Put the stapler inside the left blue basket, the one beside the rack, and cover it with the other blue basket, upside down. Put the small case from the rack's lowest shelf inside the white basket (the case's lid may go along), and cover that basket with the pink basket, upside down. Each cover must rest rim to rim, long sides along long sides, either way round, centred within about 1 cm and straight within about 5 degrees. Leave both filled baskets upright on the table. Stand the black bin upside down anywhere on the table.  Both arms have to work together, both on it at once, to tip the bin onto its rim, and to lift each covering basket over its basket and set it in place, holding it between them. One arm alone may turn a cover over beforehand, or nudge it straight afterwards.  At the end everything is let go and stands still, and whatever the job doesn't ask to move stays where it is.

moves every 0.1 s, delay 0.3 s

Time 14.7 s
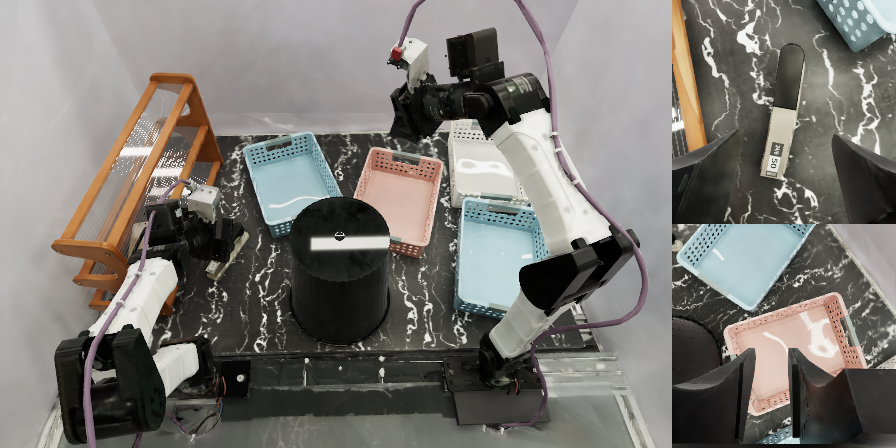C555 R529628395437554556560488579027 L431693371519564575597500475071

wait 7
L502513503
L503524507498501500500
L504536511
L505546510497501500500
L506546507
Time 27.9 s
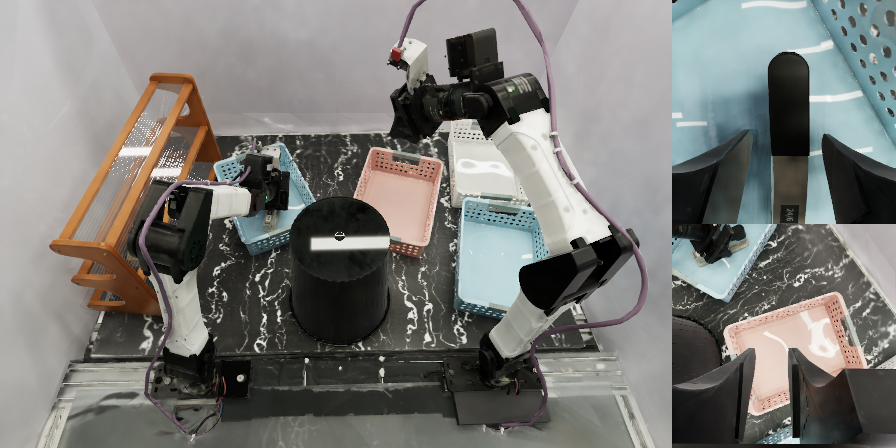C555 R529628395437554556560488579027 L457708415507568573600500491054

L515455512500485504488
L526465525500473508488
L537478533504463511488
L537498533506458513500
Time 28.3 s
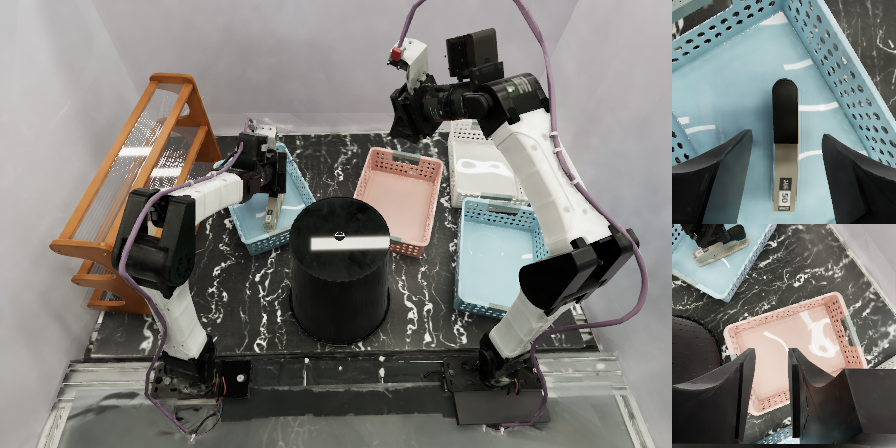C555 R529628395437554556560488579027 L457690417507564577600499492053

L514523518503460513500
L495531510503465511500
L482523501502475509500
L479509500502482507500
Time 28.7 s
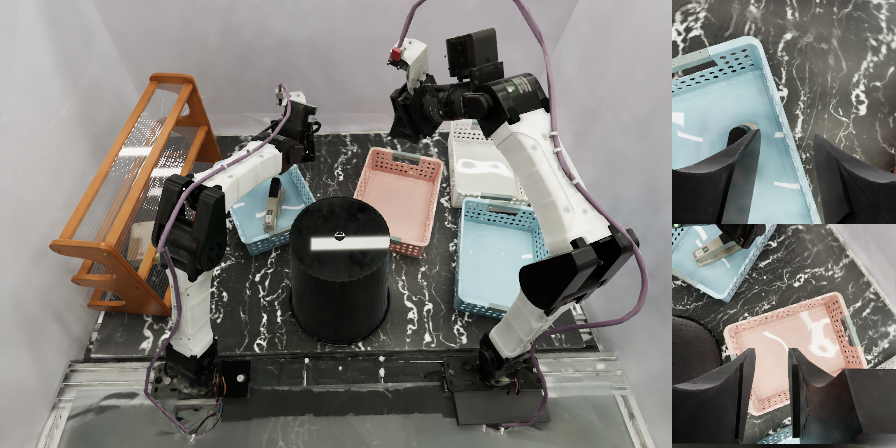C555 R529628395437554556560488579027 L475678430485556581599503517040

L485500501503489505500
L490498502502493504500
L492503501500495504500
L493504500500496503500
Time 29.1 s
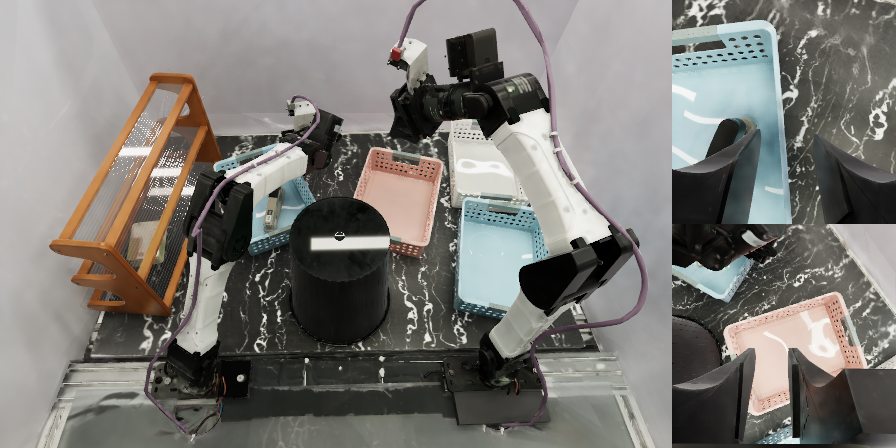C555 R529628395437554556560488579027 L475685431465554576593508537040

L495504500500497503500
L496506499499498503500
L498506499
L499504499
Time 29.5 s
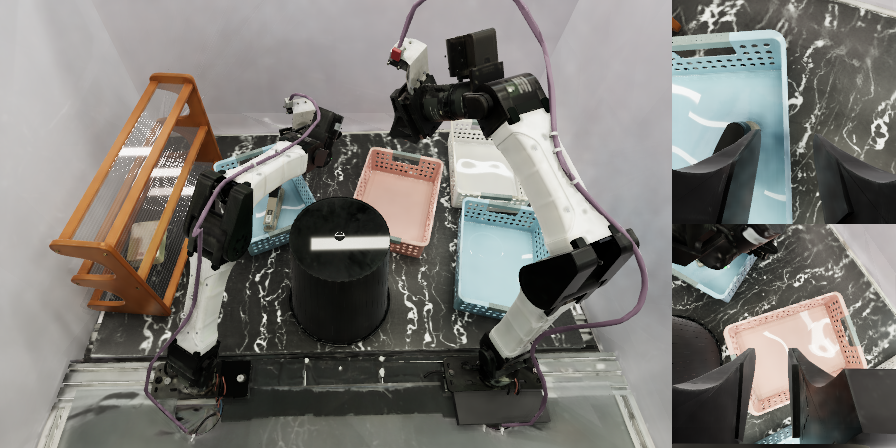C555 R529628395437554556560488579027 L473684432461552576591509540040

hold
L501497501
L501497501
L501497501
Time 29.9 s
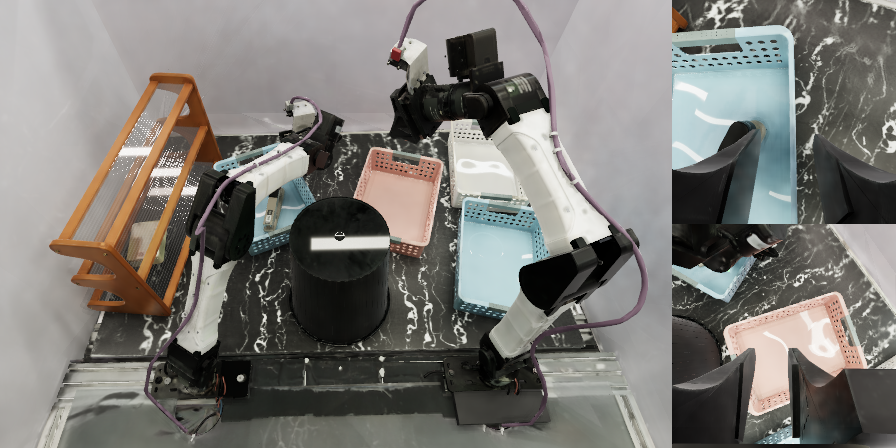C555 R529628395437554556560488579027 L472686431458552575590512542040

hold
hold
hold
hold
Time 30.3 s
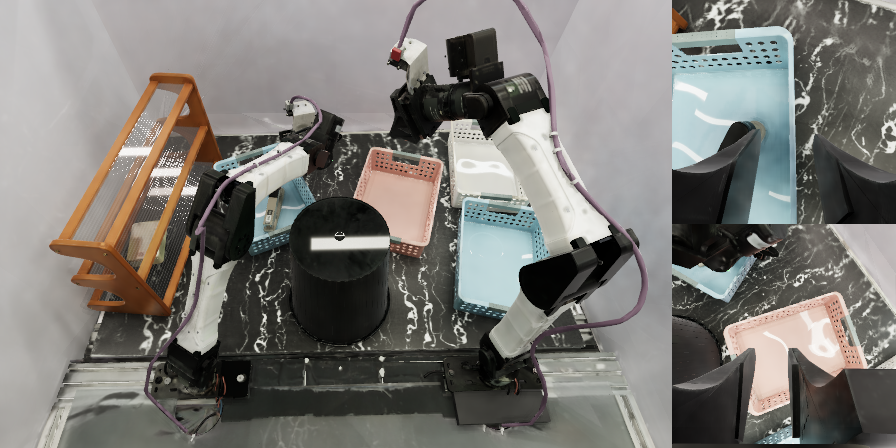C555 R529628395437554556560488579027 L472686431458552575590512542040

L501509500
L500520501
L500530501
L499541499
L500545498
L500544499
L501532500
L500520500
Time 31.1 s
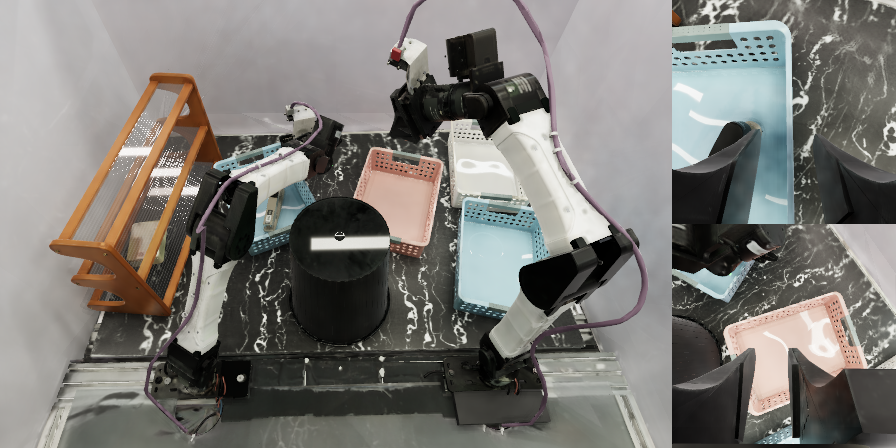C555 R529628395437554556560488579027 L472690432459551575590511542040

L500512500
L500510498
L499511497499500500460
L499512496499500500460
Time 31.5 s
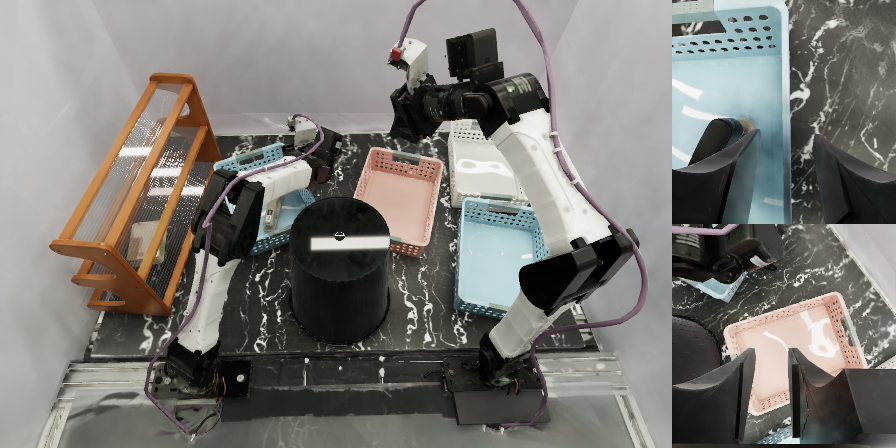C555 R529628395437554556560488579027 L472697432459551575590511542040

L498511497498500500474
L499510497498501500494
L500510496498501500494
L500510496497501500494
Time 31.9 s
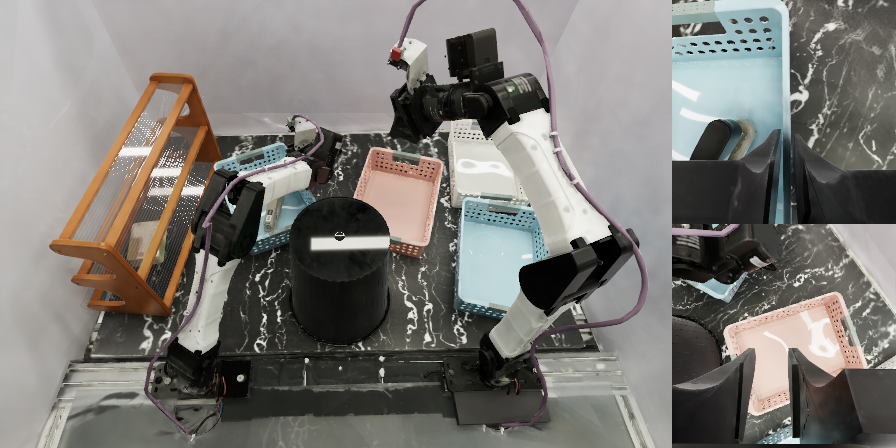C555 R529628395437554556560488579027 L472697432458550576590510543007

L500509496497501500494
L500509496496501500494
L500510496496501500494
L500510496496501500494
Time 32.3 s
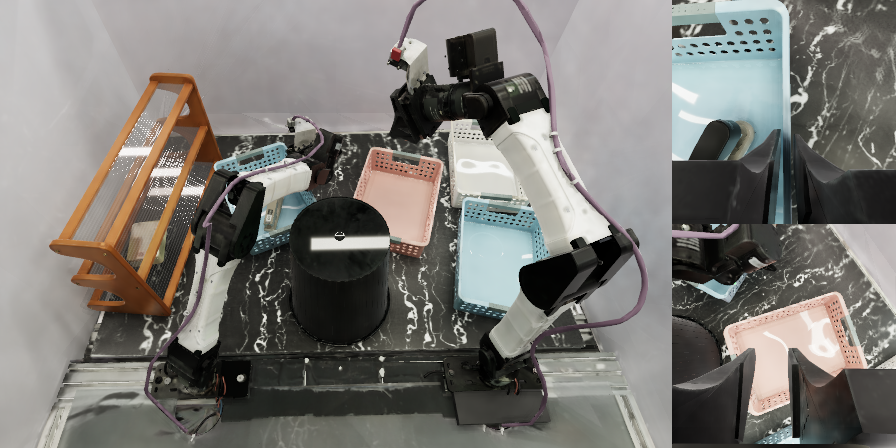C555 R529628395437554556560488579027 L472697433458549576590509543007

L500510496496501500494
L500510496496501500494
L500510496496501500494
L500510496496501500494
L505499496496502500494
L509489496496502500494
L524475500496506500494
L536461505497510500494
L540444509499515500494
L536430509501519500494
L519460507501515501493
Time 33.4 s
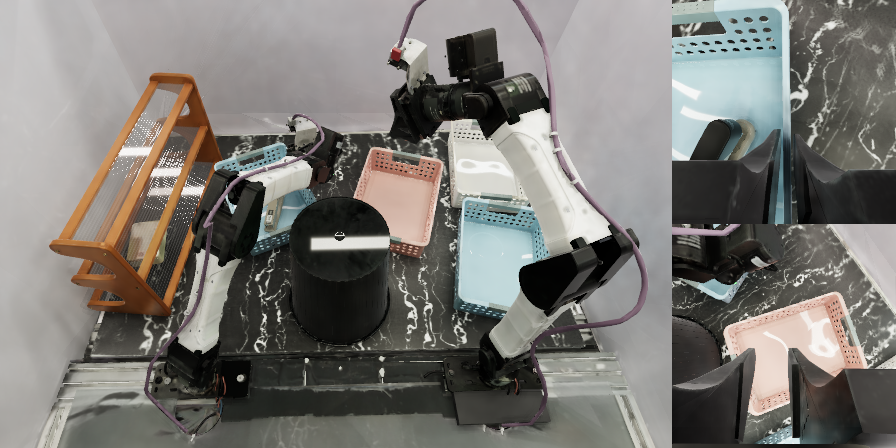C555 R529628395437554556560488579027 L474697433459552575590511542007

L506493507501510502493
L498510505502506503493
L497513506503503501493
L499502508504502499493
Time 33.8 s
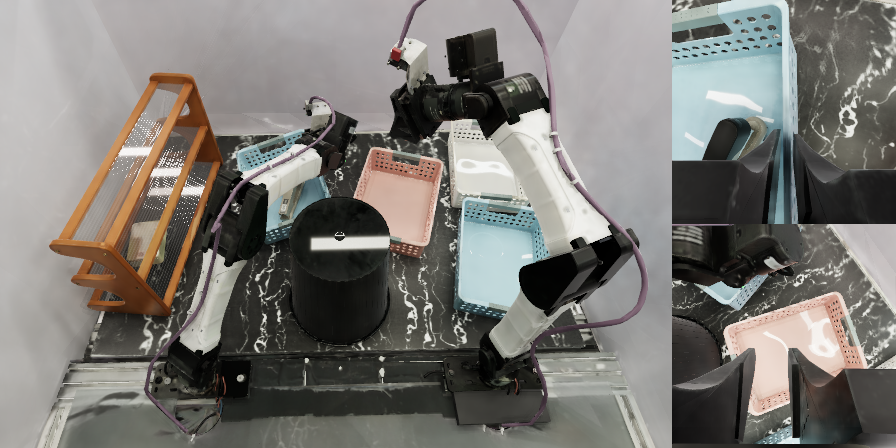C555 R529628395437554556560488579027 L485689435471554579595509528007

L501491510506501497493
L501487511506500497493
L501486510505500497493
L501485510505500497493
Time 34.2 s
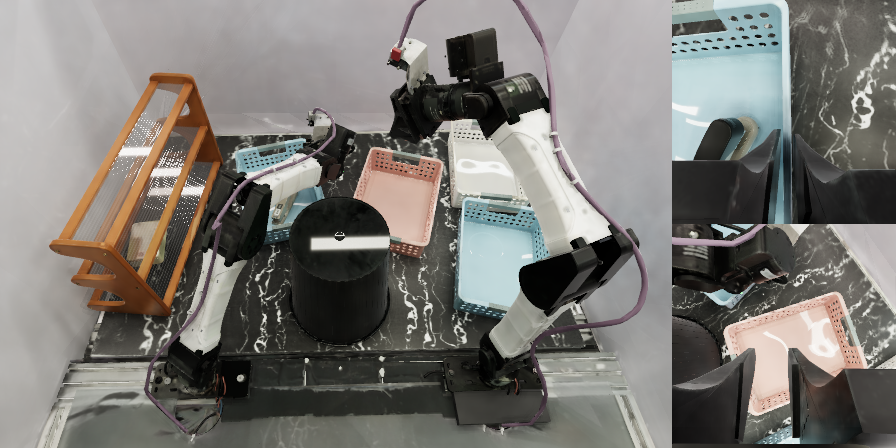C555 R529628395437554556560488579027 L484696433472555579596514524007

L501485510505500497494
L501486509505500497494
L501486508504500498494
L502487506503500499494
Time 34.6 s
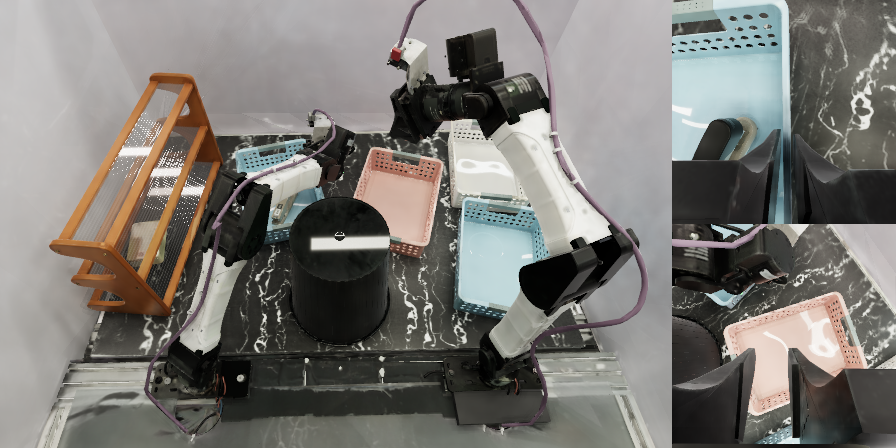C555 R529628395437554556560488579027 L484697434472555579596513524007

L502488504
L503489504
L502490503
L501494501
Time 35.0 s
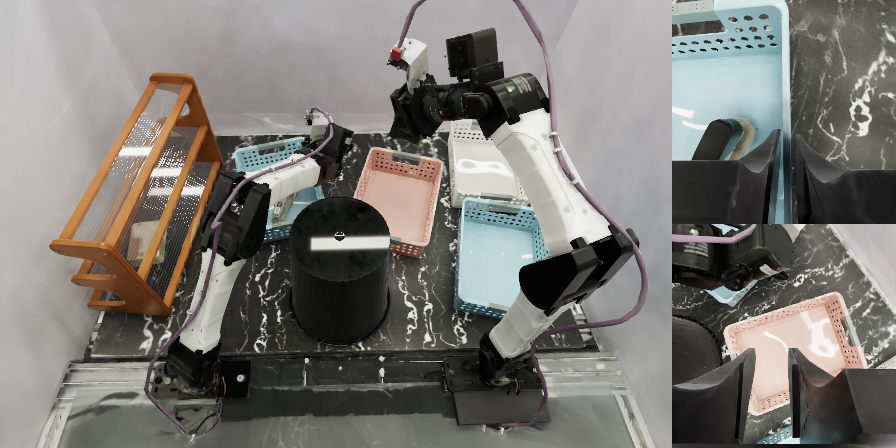C555 R529628395437554556560488579027 L484696435473554580596511525007

L499498499
L498501498
L498502497
L498501498
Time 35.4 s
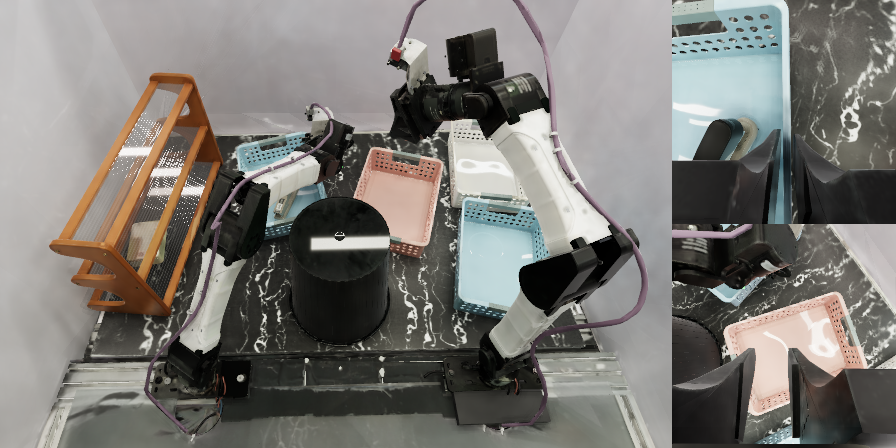C555 R529628395437554556560488579027 L485693437474552581596509525007

L498501498
L498501498
L498501498
L498501498
L498501498
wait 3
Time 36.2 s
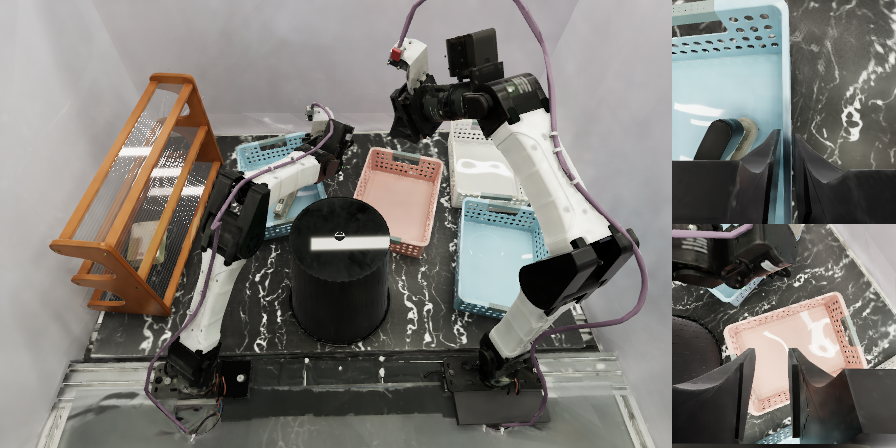C555 R529628395437554556560488579027 L485693436474552581596510525007

L500506499
L501513498500500499493
L501517498
L500522499
L500521499
L500519499
L501517499
